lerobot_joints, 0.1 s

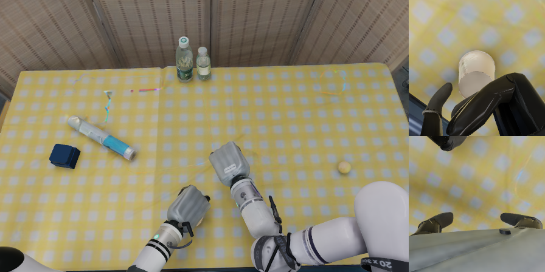R joints 77 -85 8 -109 -8 72 -72, 422 -72 127, 0 0 -100, 85 53 0, 64, tips -16 88 131, -25 141 137, -30 87 92, -42 91 72, -59 88 68. L joints -46 -105 -16 -111 35 65 106, 321 36 82, 0 0 -100, 73 -68 0, 68, tips 9 81 131, 24 138 140, 32 81 94, 39 80 74, 53 87 60. Camera 204 -10 872, 40 1 -92, -1 -100 -1
{"right_j1.pos": 77.0, "right_j2.pos": -85.2, "right_j3.pos": 8.2, "right_j4.pos": -108.8, "right_j5.pos": -8.4, "right_j6.pos": 71.5, "right_j7.pos": -71.5, "right_grip.pos": 62, "right_thumb_x.pos": -16.5, "right_thumb_y.pos": 87.7, "right_thumb_z.pos": 130.5, "right_index_x.pos": -25.3, "right_index_y.pos": 141.0, "right_index_z.pos": 137.4, "right_middle_x.pos": -29.8, "right_middle_y.pos": 86.8, "right_middle_z.pos": 92.1, "right_ring_x.pos": -41.8, "right_ring_y.pos": 91.4, "right_ring_z.pos": 71.6, "right_little_x.pos": -59.1, "right_little_y.pos": 88.3, "right_little_z.pos": 68.2, "left_j1.pos": -46.3, "left_j2.pos": -105.1, "left_j3.pos": -16.3, "left_j4.pos": -111.3, "left_j5.pos": 34.5, "left_j6.pos": 65.4, "left_j7.pos": 106.1, "left_grip.pos": 65, "left_thumb_x.pos": 8.6, "left_thumb_y.pos": 81.4, "left_thumb_z.pos": 130.6, "left_index_x.pos": 24.3, "left_index_y.pos": 137.6, "left_index_z.pos": 140.0, "left_middle_x.pos": 31.8, "left_middle_y.pos": 81.2, "left_middle_z.pos": 93.7, "left_ring_x.pos": 38.8, "left_ring_y.pos": 80.2, "left_ring_z.pos": 73.9, "left_little_x.pos": 53.1, "left_little_y.pos": 86.9, "left_little_z.pos": 59.6}

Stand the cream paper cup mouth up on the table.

{"right_j1.pos": 77.0, "right_j2.pos": -85.2, "right_j3.pos": 8.2, "right_j4.pos": -108.8, "right_j5.pos": -8.4, "right_j6.pos": 71.5, "right_j7.pos": -71.5, "right_grip.pos": 68, "right_thumb_x.pos": -16.4, "right_thumb_y.pos": 88.4, "right_thumb_z.pos": 130.1, "right_index_x.pos": -25.3, "right_index_y.pos": 140.2, "right_index_z.pos": 137.3, "right_middle_x.pos": -29.8, "right_middle_y.pos": 86.8, "right_middle_z.pos": 92.1, "right_ring_x.pos": -41.8, "right_ring_y.pos": 91.4, "right_ring_z.pos": 71.6, "right_little_x.pos": -59.1, "right_little_y.pos": 88.3, "right_little_z.pos": 68.2, "left_j1.pos": -45.8, "left_j2.pos": -106.2, "left_j3.pos": -15.6, "left_j4.pos": -109.3, "left_j5.pos": 35.7, "left_j6.pos": 64.8, "left_j7.pos": 105.2, "left_grip.pos": 71, "left_thumb_x.pos": 8.5, "left_thumb_y.pos": 81.8, "left_thumb_z.pos": 130.3, "left_index_x.pos": 24.3, "left_index_y.pos": 137.2, "left_index_z.pos": 140.0, "left_middle_x.pos": 31.8, "left_middle_y.pos": 81.2, "left_middle_z.pos": 93.7, "left_ring_x.pos": 38.8, "left_ring_y.pos": 80.2, "left_ring_z.pos": 73.9, "left_little_x.pos": 53.1, "left_little_y.pos": 86.9, "left_little_z.pos": 59.6}
